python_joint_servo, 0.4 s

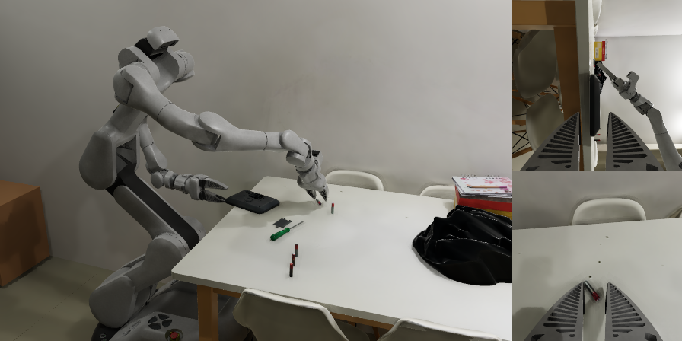R joints 13 -10 -81 -60 37 -30 37, 563 207 33, 9 66 -75, 99 -14 0, 38. L joints 114 4 2 -90 -83 3 -64, 180 158 10, 97 -23 0, 0 0 100, 47. Camera 967 -1675 838, -32 89 -34, 94 34 0
right.servo_j([0.221, -0.171, -1.420, -1.049, 0.650, -0.523, 0.647])
right.gripper.move(0.038)
left.servo_j([1.991, 0.072, 0.043, -1.576, -1.444, 0.053, -1.116])
left.gripper.move(0.047)

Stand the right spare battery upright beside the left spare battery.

right.servo_j([0.204, -0.169, -1.425, -1.046, 0.645, -0.511, 0.634])
right.gripper.move(0.039)
left.gripper.move(0.048)
